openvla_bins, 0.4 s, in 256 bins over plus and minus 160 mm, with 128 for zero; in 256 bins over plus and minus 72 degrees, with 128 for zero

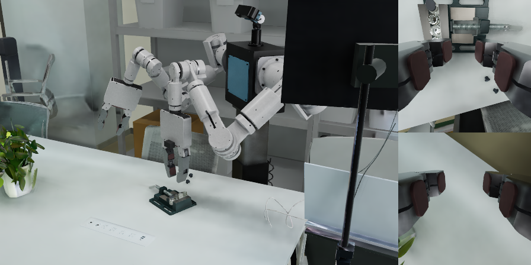R -444 -16 2144, -40 75 53, 92 29 28, 80. L -94 185 1785, 0 94 34, -62 -27 74, 52. Camera 885, 0 -94 -34

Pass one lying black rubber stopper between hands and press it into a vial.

181 160 75 83 172 115 166 139 105 208 128 127 128 129
